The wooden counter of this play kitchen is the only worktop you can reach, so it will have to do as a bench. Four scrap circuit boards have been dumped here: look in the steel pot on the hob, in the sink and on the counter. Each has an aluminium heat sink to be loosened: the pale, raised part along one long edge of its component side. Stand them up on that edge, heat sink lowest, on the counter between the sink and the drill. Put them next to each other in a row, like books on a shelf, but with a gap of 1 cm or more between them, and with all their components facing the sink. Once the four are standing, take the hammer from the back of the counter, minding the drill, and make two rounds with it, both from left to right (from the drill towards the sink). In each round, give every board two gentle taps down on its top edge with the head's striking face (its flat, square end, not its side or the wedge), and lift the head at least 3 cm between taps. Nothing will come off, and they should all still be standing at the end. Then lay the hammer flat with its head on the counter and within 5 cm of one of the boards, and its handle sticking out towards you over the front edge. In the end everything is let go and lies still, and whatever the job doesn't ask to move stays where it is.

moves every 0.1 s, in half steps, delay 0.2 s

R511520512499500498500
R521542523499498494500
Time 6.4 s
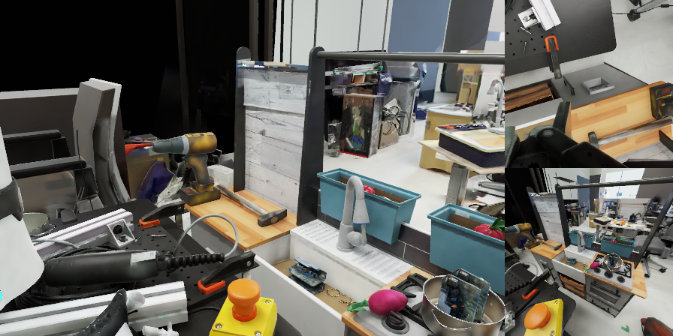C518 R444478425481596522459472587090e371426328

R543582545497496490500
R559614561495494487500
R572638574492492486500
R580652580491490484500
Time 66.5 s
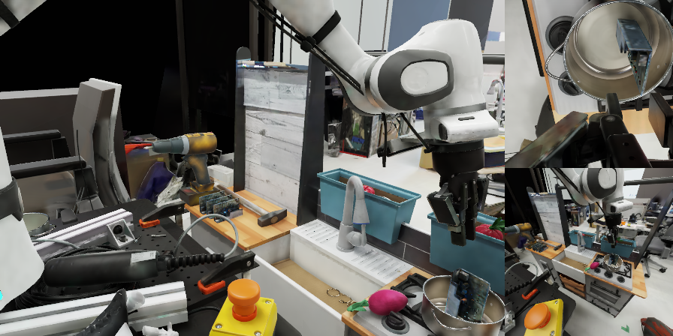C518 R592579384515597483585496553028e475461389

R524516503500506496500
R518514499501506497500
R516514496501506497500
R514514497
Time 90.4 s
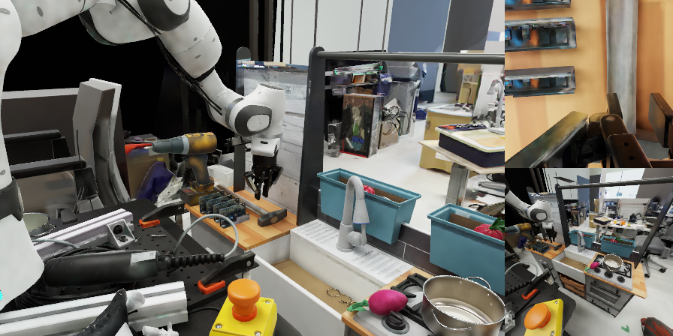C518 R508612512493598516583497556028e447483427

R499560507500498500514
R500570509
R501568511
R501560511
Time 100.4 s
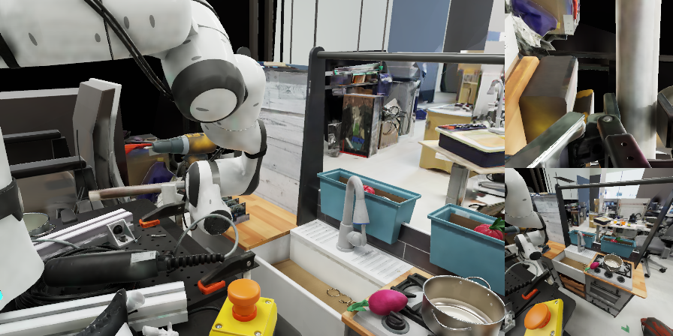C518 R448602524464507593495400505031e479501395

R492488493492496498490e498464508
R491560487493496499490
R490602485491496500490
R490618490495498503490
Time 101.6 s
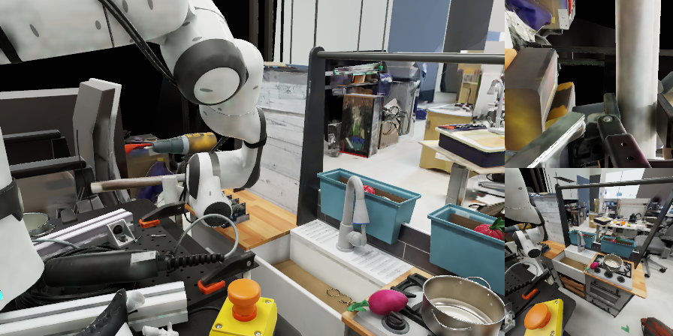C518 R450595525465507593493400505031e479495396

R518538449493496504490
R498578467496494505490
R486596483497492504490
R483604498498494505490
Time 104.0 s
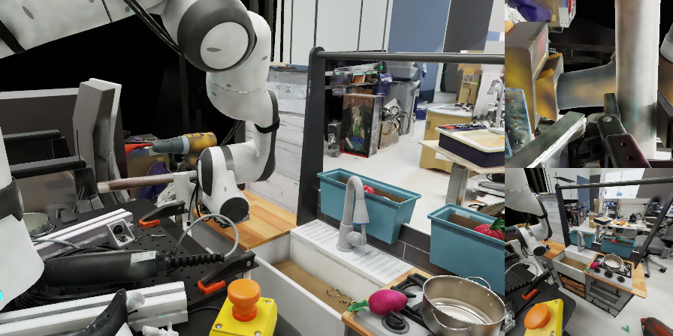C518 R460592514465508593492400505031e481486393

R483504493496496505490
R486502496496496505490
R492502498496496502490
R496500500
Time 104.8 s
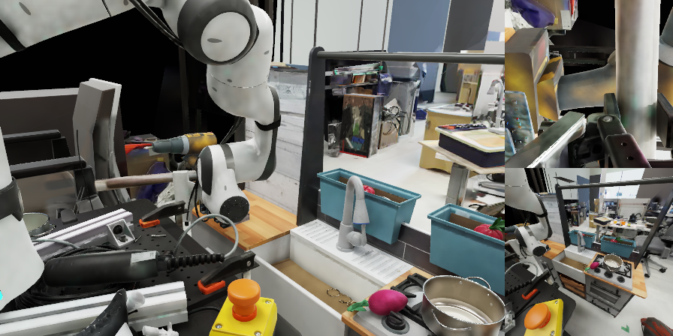C518 R459592512463509593494400507031e481484391

R516510487
R511506492
R507502496
R506502499
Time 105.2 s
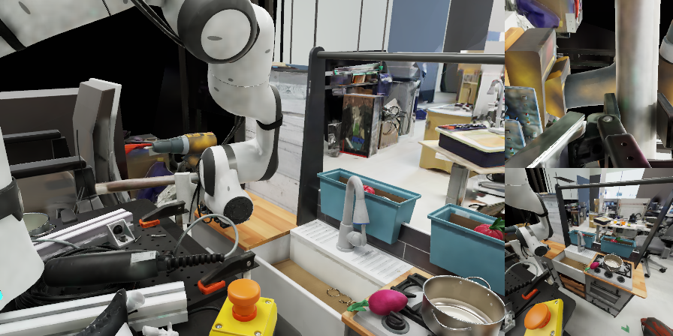C518 R460593510463510592494401509030e481483391

R506502499
R506502499
R506500499
R504500500
hold
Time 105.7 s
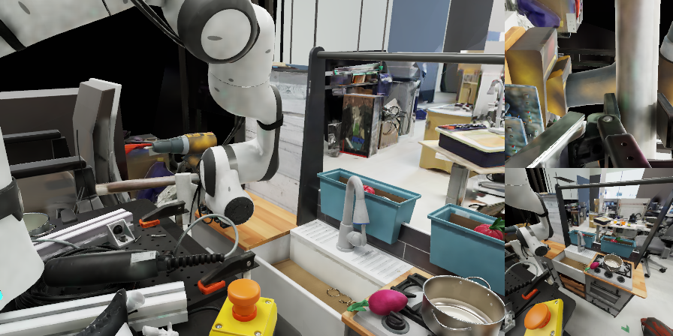C518 R461593509463510592493401509030e481483390

hold
hold
hold
hold
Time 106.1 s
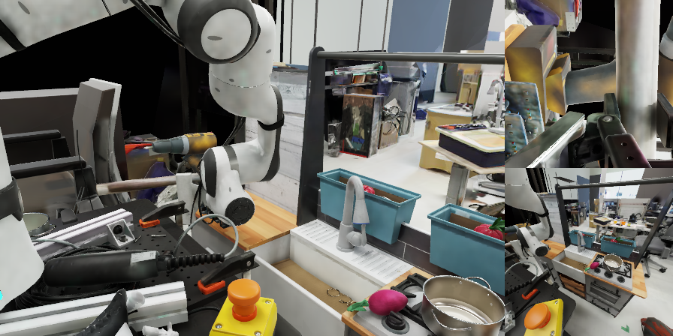C518 R461593509463510592494401508031e482483390

hold
R499504503
hold
hold
hold
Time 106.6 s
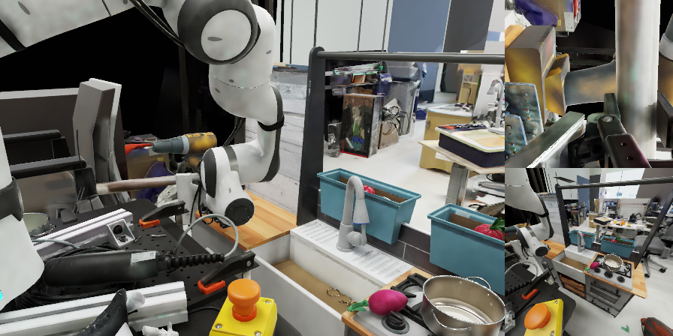C518 R461593509463509592494400508031e482484390

hold
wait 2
R498532501
R498566501
R500590500
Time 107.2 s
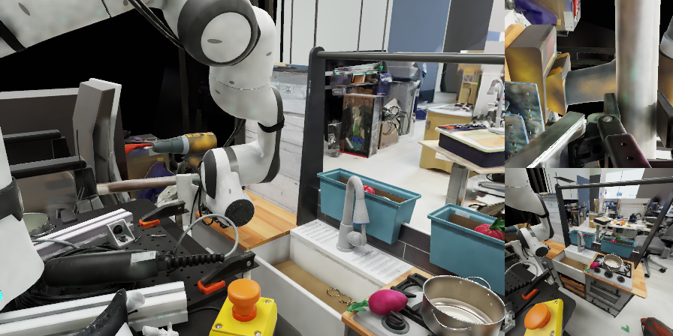C518 R461594509463509592494400508031e482486391

R500604500
R499578503
R500548504
R501478506
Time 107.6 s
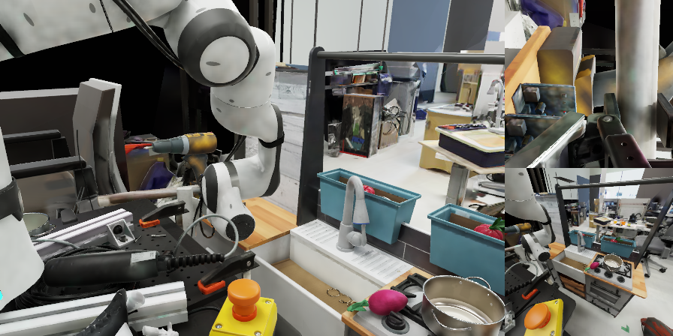C518 R461605508463508592495400507031e481492392

R502426504494500497490
R501412502492500498490
R499408498492500498490
R499476489490502499490
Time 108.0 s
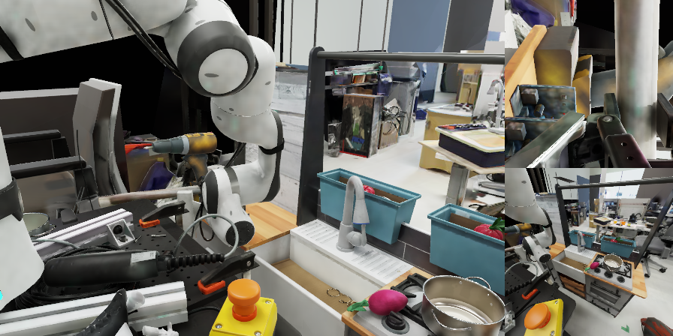C518 R461600511462505593494400503031e481493392

R496546484488502500490
R497590481489504501490e491546521
R499608485492504502490
R500582496
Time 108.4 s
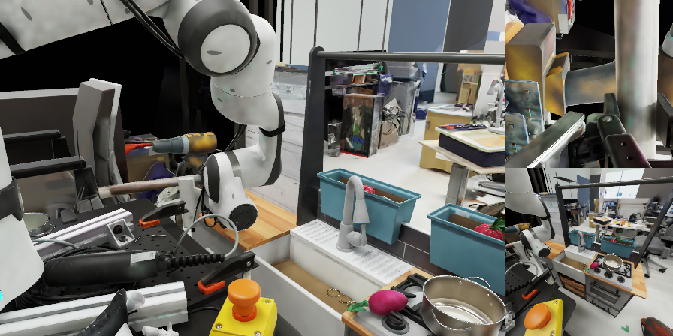C518 R461598510462508592493400506031e481489392

R501548506
R503476510
R504426507494502497490
R515412482494502497490
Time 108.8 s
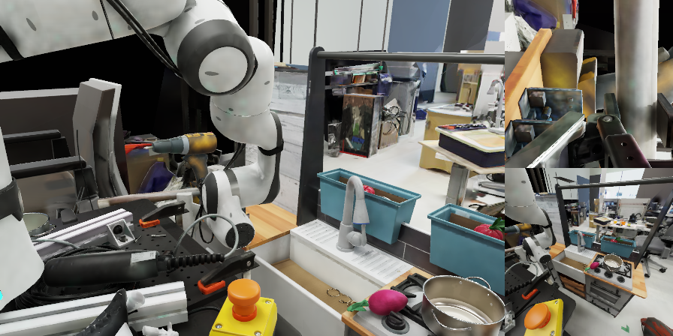C518 R460604509462506592495400505031e481493392

R527410453492502498490
R533444434490502499490
R531476428489502501490
R516530441491502500490
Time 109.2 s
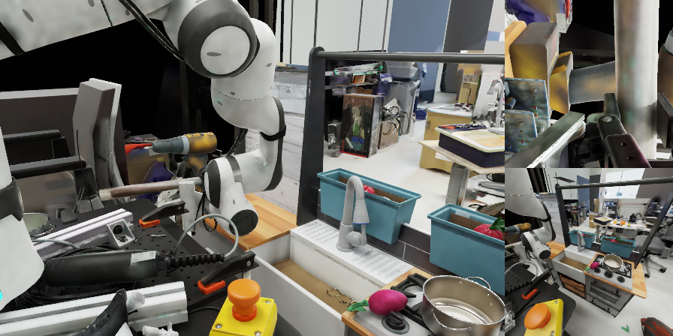C518 R464594508462506592493400504031e482488391

R501568461494500501490
R492586477e496556518
R493592490e493572524
R496570500
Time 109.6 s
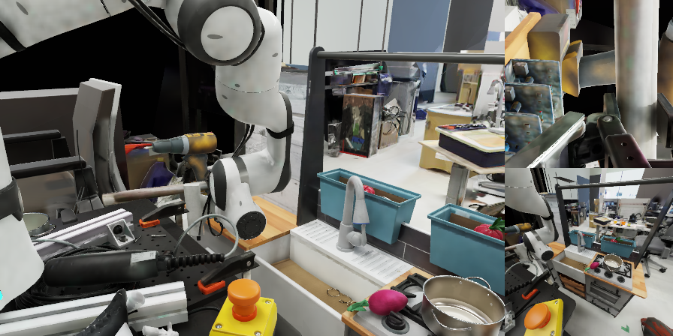C518 R467600500463509593494400508031e483487388

R498544505
R501478506
R502426504494500497490
R501410502494500497490
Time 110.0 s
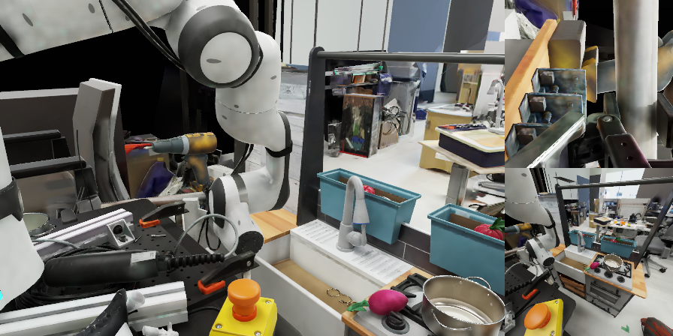C518 R466605501463506593495400505031e483491389

R497402499493500499490
R496466493491502500490
R495534487491504500490
R498576483492504502490
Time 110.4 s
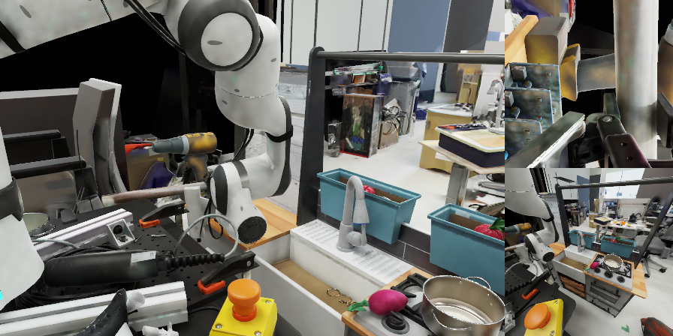C518 R466595503461507592493400504031e482487389

R499596485495504503490
R500572496
R501542502
R502476504
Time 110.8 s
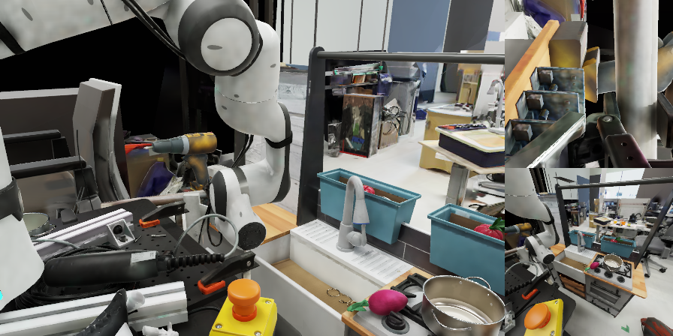C518 R466605500462508592495400506031e482489390

R501424502494502497490
R486410521494502497490
R470402537495502498490
R444426560493502499490
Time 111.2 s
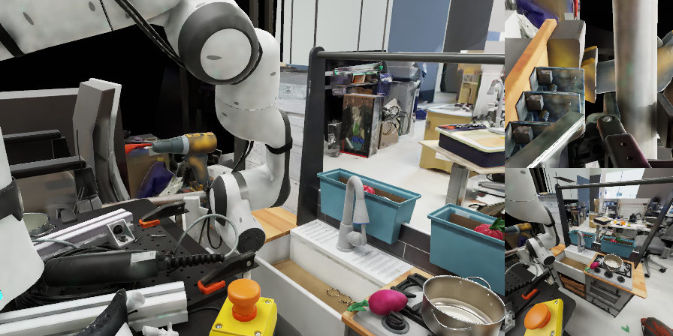C518 R466601502462507592494400505031e482490390

R423456576493502499490e469458551
R413480586493502499490e464480563
R412492589493500499490
R431502579494502497490
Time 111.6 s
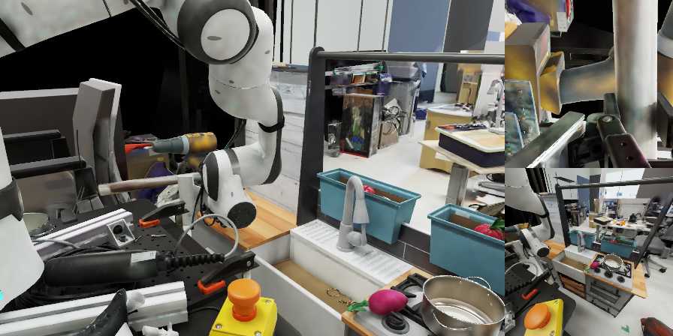C518 R458592513462507592495400505031e479484395

R454510566496504497490
R482512542498506496490
R501510522498508496490
R512508509499508498490
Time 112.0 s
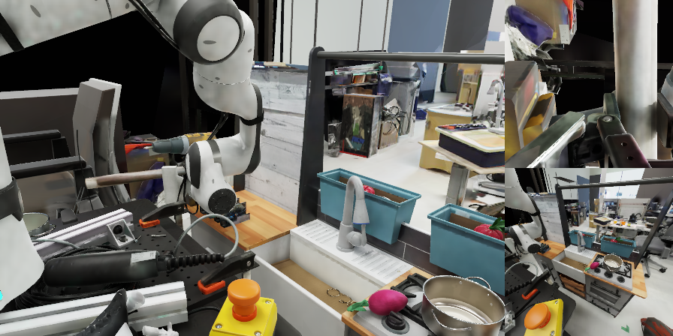C518 R446592524460508591495400507031e475485403

R514502504497508499490
R511498503497508499490
R510496501497506499490
R505494502
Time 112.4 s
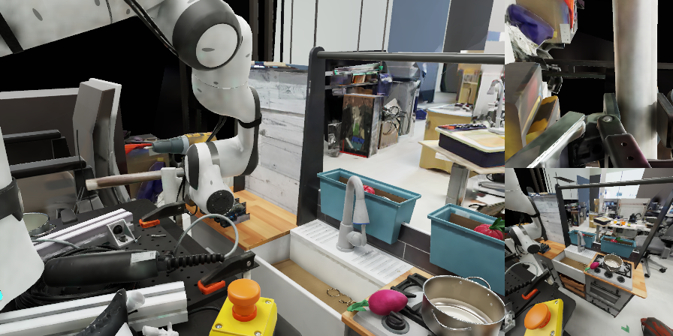C518 R447594524461509592495400507031e474487404

R503494501
R500494500
R498496496
R495498496
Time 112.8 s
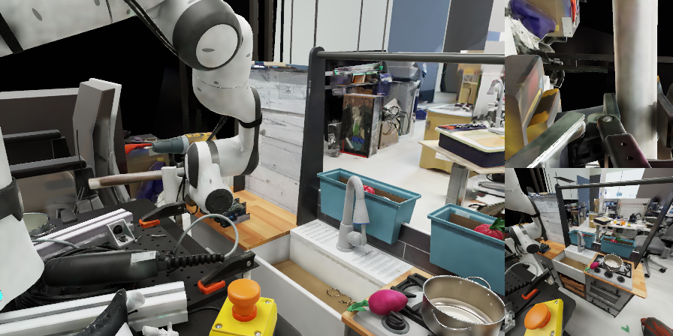C518 R448594525463509592494400508031e474486403

R495498496
R497498495
R498498496
hold
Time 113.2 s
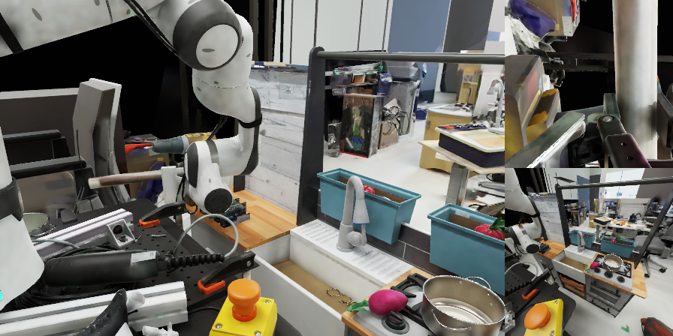C518 R448594525463509592494400508031e474486403

hold
hold
hold
hold
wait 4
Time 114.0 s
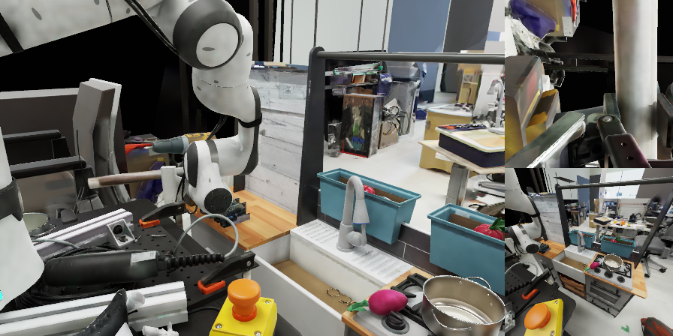C518 R448593525463510592494400508031e475487403

hold
R498536501
R498572501
R498598501
R499612503
R498588508
R495558512506498499490
